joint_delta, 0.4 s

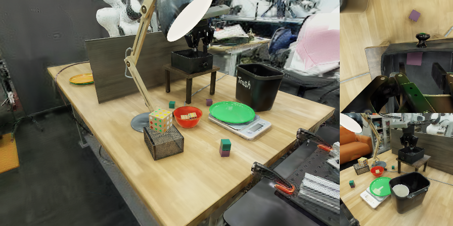R joints -1 31 -6 -93 -3 120 4, 662 -95 225, -7 -11 -99, 17 98 -12, 43. Camera 29 567 434, 69 -53 -49, -61 -79 -2

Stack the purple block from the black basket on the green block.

R487515503505523507471501
